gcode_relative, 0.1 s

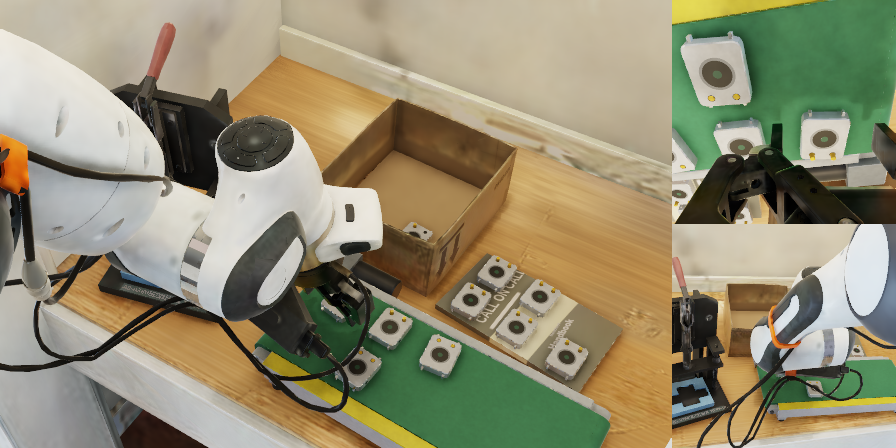R 643 -3 82, 28 -3 -96, 10 100 0, 67. Camera 149 -369 899, 54 40 -74, 59 -81 0

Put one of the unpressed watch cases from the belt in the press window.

G91 G1 X-0.2 Y-0.3 Z-1.1 A0.0 B0.0 C0.0 S67.8
